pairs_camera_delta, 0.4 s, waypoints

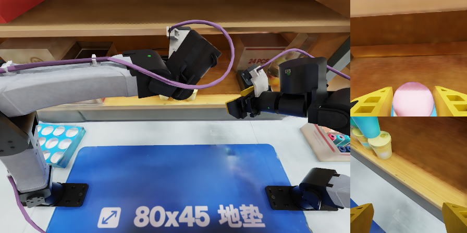R 200 -58 482, -49 -18 85, 80 -49 36, 71. L 6 -173 456, -3 -61 79, 100 -1 4, 41. Camera 555, -1 -60 -80

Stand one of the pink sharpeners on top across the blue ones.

R: position x=-1 y=+0 z=+0 rotation rx=-0.1 ry=+0.2 rz=+0.0 grip=+1 | L: position x=+5 y=-4 z=+8 rotation rx=-0.2 ry=+2.6 rz=-0.4 grip=-41
